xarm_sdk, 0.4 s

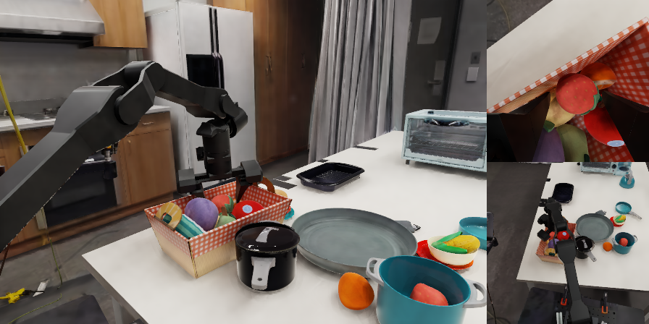R 491 255 78, 16 19 -97, 88 -46 6, 68. Camera 109 -312 367, 60 75 -27, 78 -63 -3
arm.set_servo_cartesian([490.8, 255.1, 77.5, 176.6, -14.1, 63.2])
arm.set_gripper_position(670)

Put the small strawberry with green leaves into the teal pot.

arm.set_servo_cartesian([491.5, 255.8, 75.9, 176.5, -14.1, 63.3])
arm.set_gripper_position(535)
